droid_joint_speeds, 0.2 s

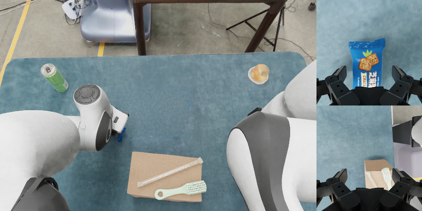R joints -20 -39 24 -144 16 104 45, 344 -193 340, -6 2 -100, -99 11 7, 85. L joints -7 22 3 -138 -3 160 64, 490 213 20, 0 0 -100, -93 36 0, 85. Camera 230 30 864, 40 -1 -91, 0 -100 1

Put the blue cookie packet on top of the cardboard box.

[0.00, 0.00, 0.01, 0.00, 0.00, -0.01, 0.00, 0.00, 0.02, 0.00, -0.01, 0.00, 0.01, 0.00, 0.00, 0.00]
